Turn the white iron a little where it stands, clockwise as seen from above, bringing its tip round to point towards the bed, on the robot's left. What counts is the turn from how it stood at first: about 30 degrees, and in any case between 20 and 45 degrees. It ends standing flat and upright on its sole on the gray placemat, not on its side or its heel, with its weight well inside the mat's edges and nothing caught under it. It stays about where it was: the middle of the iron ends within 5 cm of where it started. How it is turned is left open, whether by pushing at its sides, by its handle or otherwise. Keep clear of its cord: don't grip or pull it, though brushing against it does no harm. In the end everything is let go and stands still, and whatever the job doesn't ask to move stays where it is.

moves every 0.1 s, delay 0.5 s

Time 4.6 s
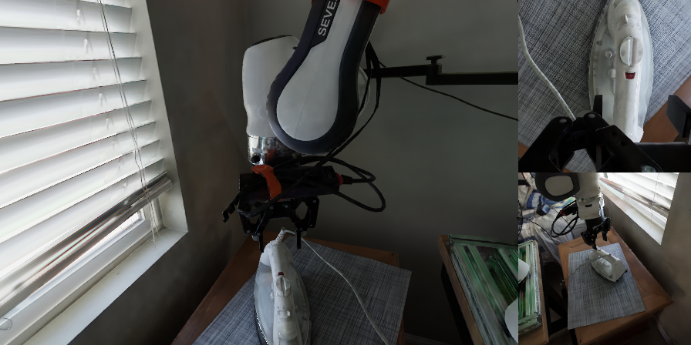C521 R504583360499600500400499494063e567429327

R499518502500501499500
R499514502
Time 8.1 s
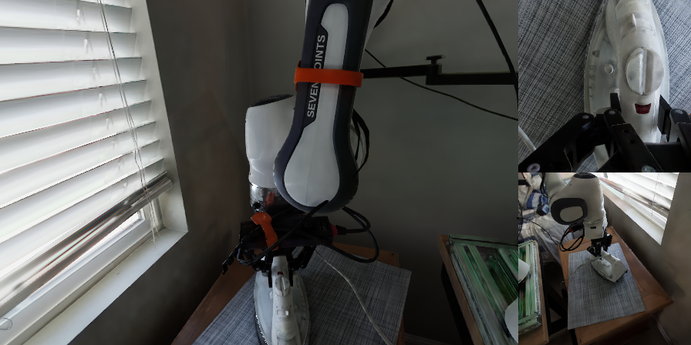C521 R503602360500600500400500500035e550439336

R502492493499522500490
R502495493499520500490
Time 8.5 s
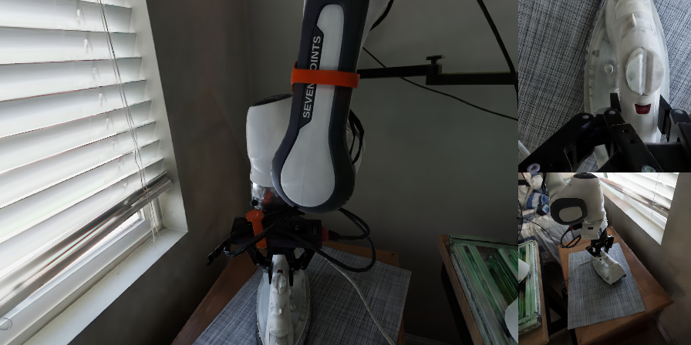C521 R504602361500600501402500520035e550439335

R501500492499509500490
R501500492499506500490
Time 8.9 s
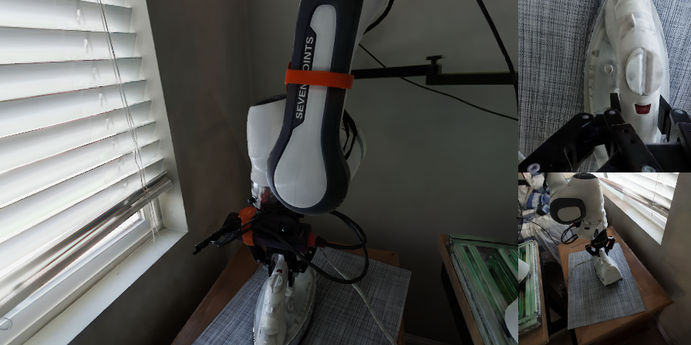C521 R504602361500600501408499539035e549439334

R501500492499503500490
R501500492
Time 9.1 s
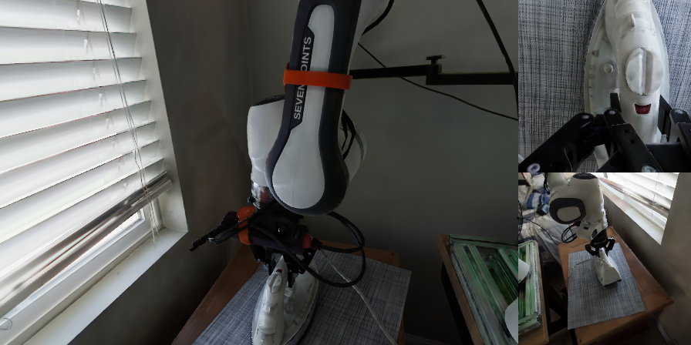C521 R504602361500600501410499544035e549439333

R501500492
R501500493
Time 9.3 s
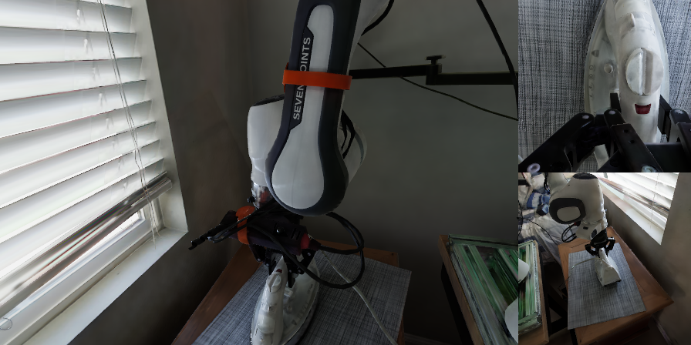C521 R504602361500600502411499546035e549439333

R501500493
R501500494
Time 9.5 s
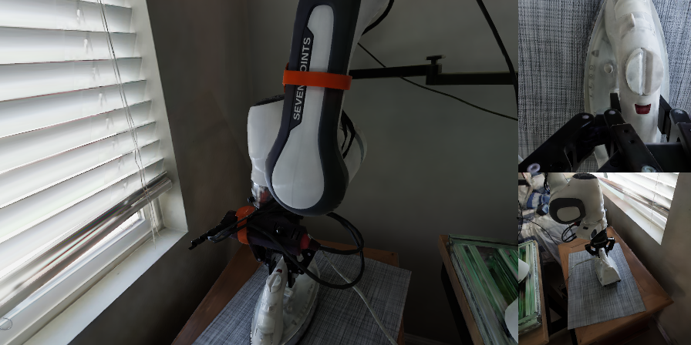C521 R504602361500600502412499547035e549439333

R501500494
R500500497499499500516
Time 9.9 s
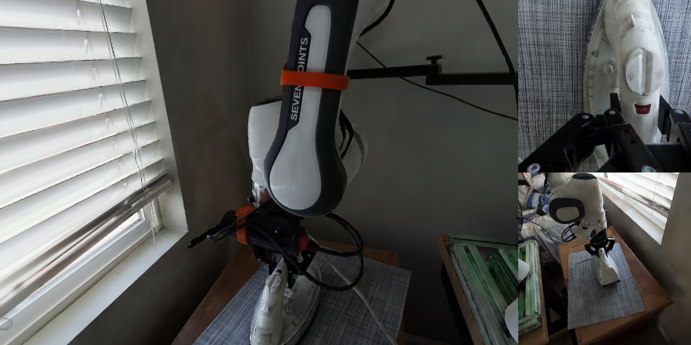C521 R504602361500600501413499549035e549439333

R500499502499499500520
R499499505499499500511
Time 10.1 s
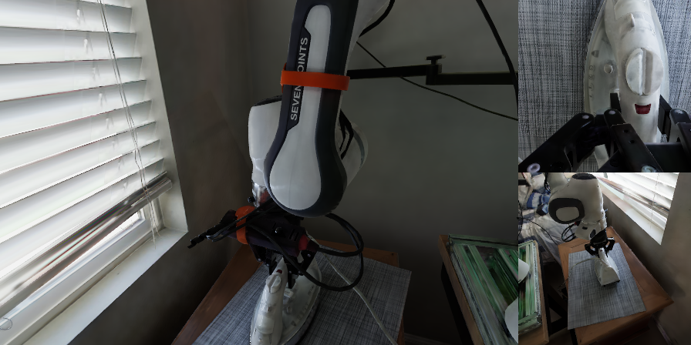C521 R504602361500600501413499549035e549439333

R499499506
R498498506
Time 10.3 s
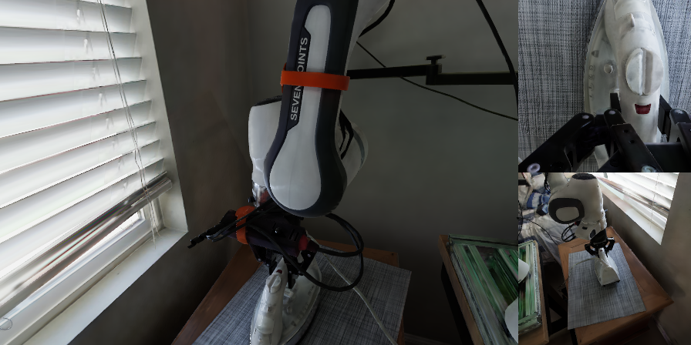C521 R505602360500600501413499549038e549439333

R498498506
R498498506
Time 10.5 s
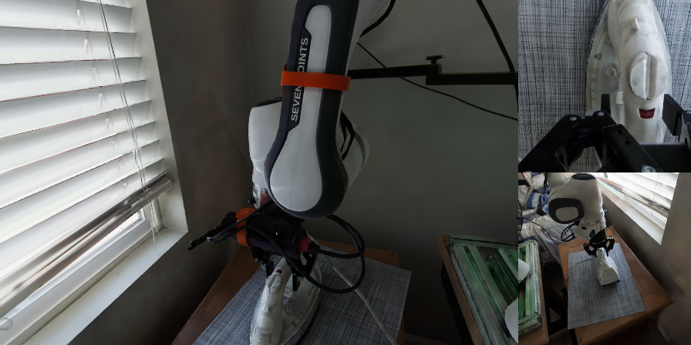C521 R505603359500600501413499549055e549439333

R498498505
R498499503
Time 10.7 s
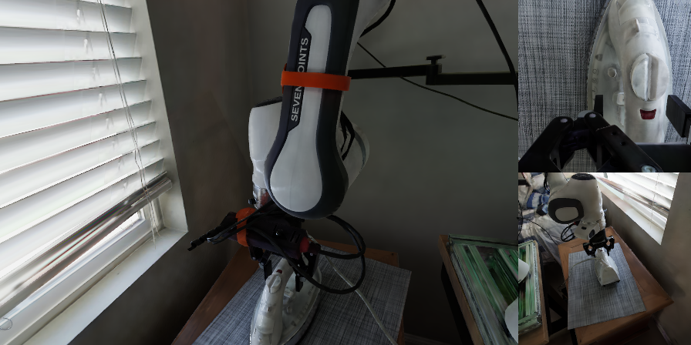C521 R505603359500600501413500549062e549439333

hold
hold
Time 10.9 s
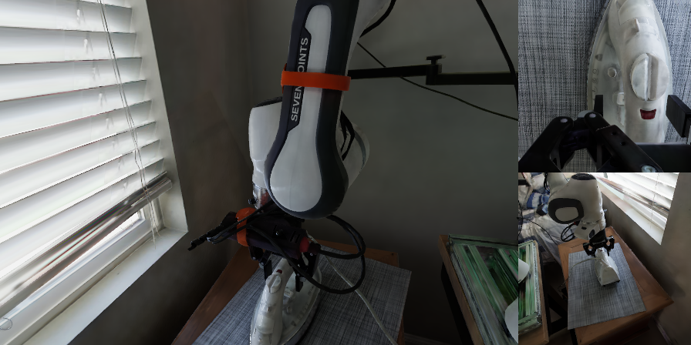C521 R505603359500600501413500549062e549439333

R500490499
R501480499
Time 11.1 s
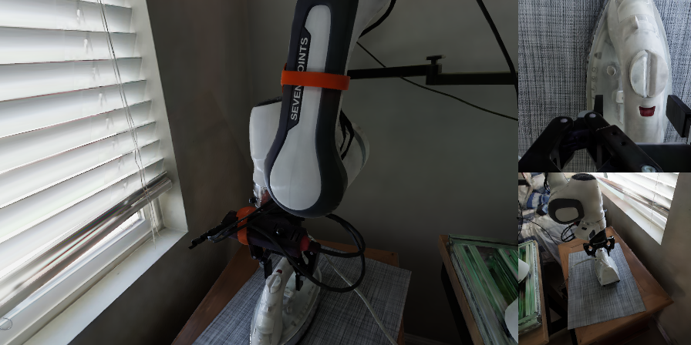C521 R505603360499600501413499549062e549439333

R501460500
R501443500
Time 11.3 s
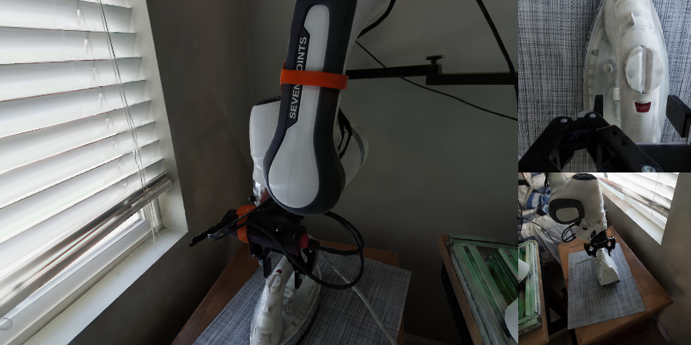C521 R504602361499600501413499549062e549439334

R503431500501500500519
R505424497502500500519
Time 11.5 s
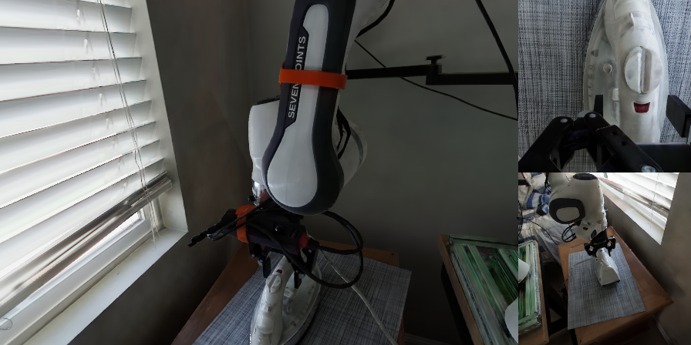C521 R504602361499600500413499548062e549439334

R508436495502501501523
R510450493502501501513
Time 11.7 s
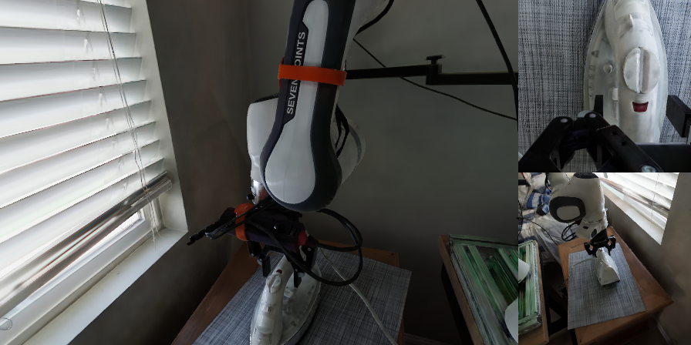C521 R504601361500600499413500548062e551438333

R511472493
R510488494
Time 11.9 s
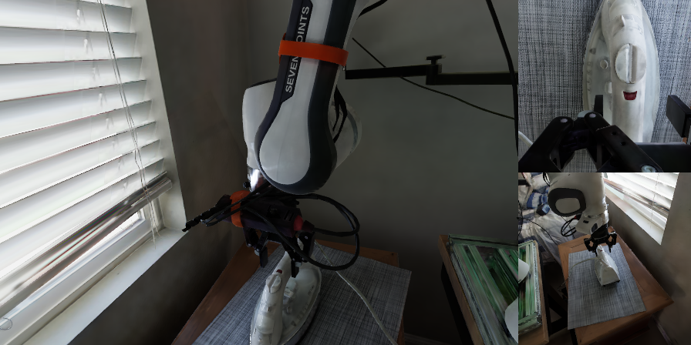C521 R503594362500600499412501548063e556434330

R508498496
R507502497
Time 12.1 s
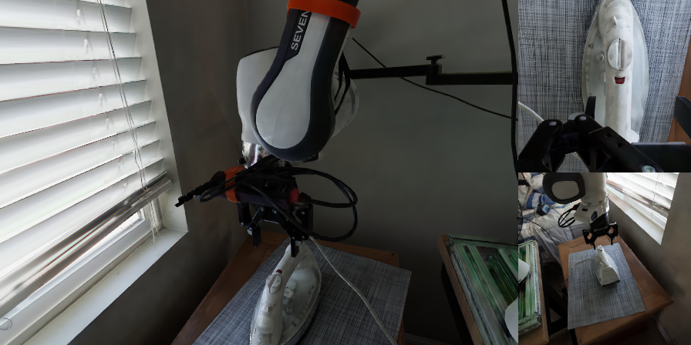C521 R502583362500600499412501547079e565429326

R505502497
R504501498
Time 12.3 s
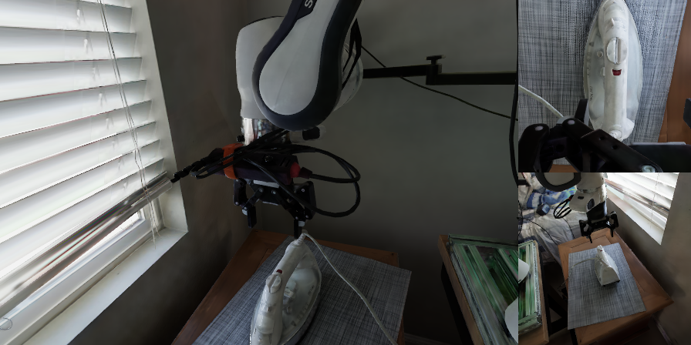C521 R502575362499600499412500547088e572427323

hold
hold
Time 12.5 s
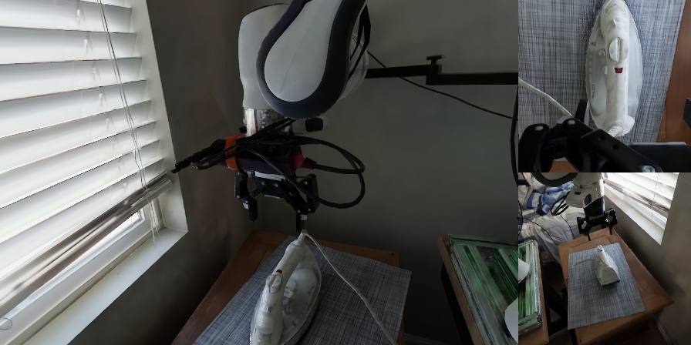C521 R503573361499600499412499547088e575426322

R499498501
R499499501
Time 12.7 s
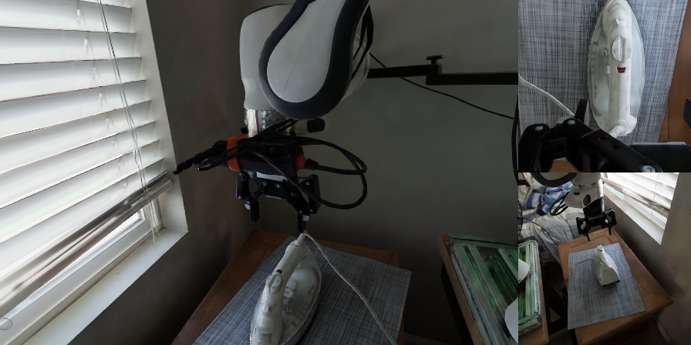C521 R504573361500600500412500547088e575426322

hold
hold
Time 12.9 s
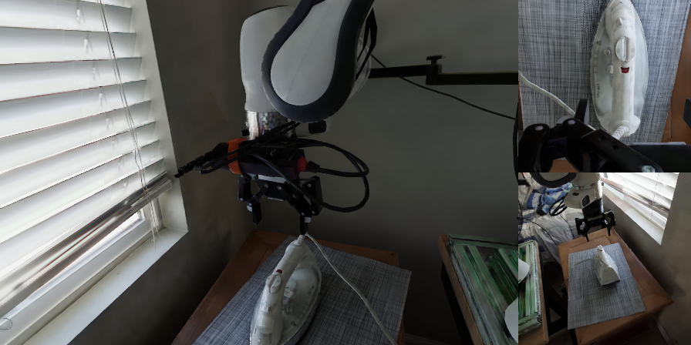C521 R505574361501600500412500548088e575426322

hold
hold
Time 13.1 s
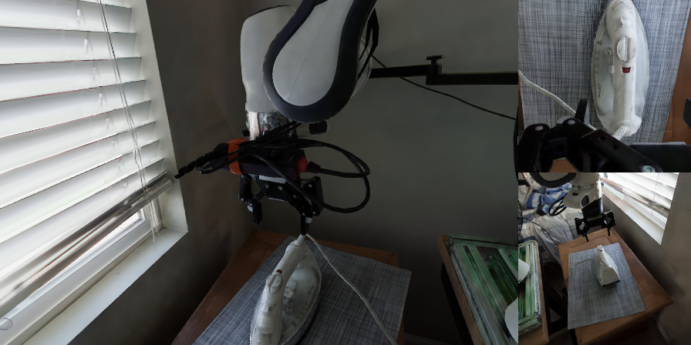C521 R505574361501600500412500548088e576425322

hold
hold
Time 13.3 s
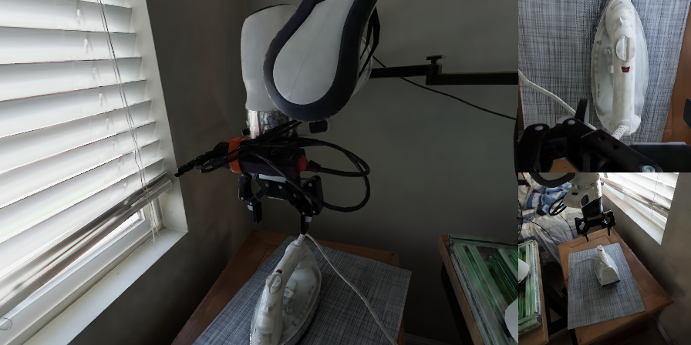C521 R505573361500600500412500548088e576425322

hold
hold
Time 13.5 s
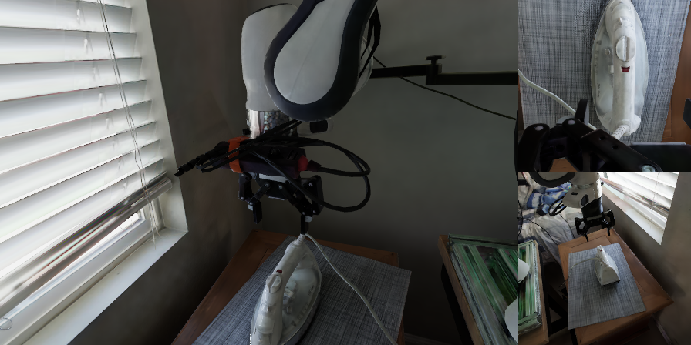C521 R505573361500600500412500548088e576425321

hold
hold
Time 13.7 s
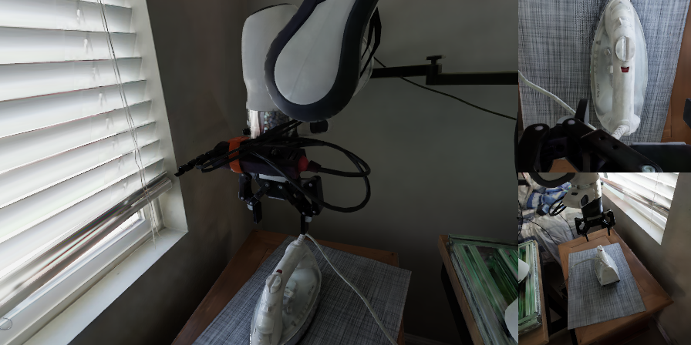C521 R505573361500600501412500548088e576425321

hold
hold
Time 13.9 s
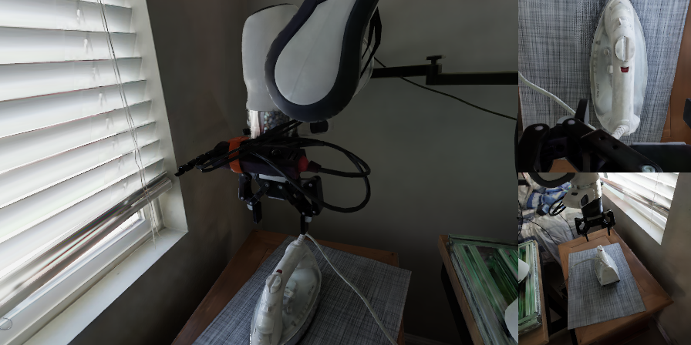C521 R505573361500600501412499548088e576425321

hold
hold
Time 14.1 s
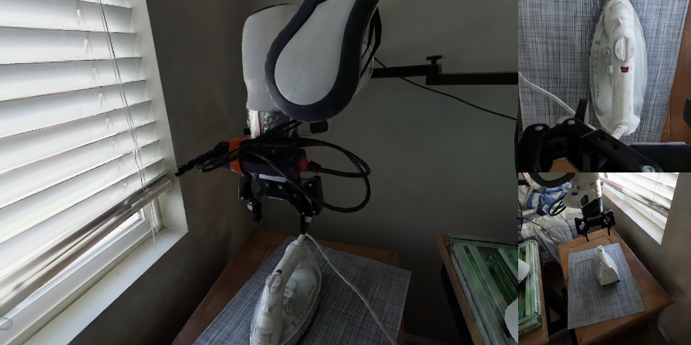C521 R505573361500600501412499548088e576425321

hold
hold
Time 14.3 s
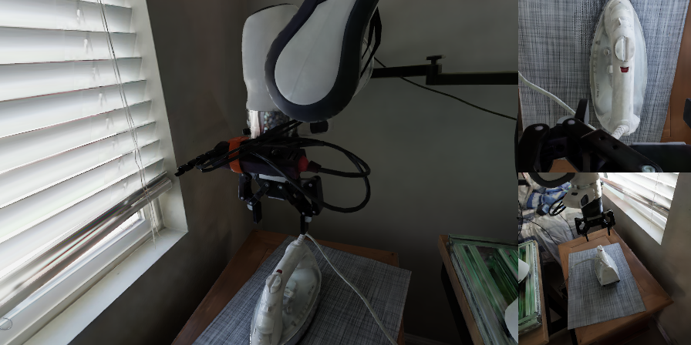C521 R505573361500600501412499548088e576425321

hold
hold
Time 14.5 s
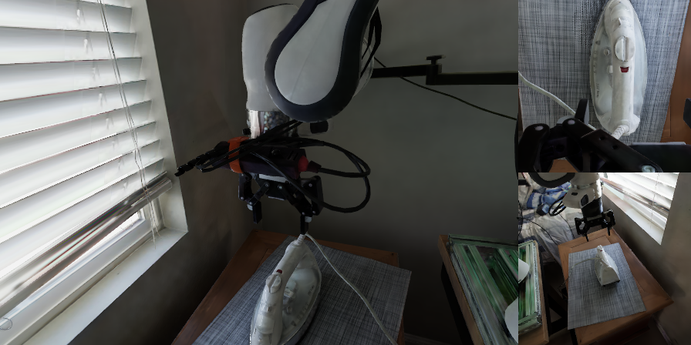C521 R505573361500600501412499548088e576425321

done
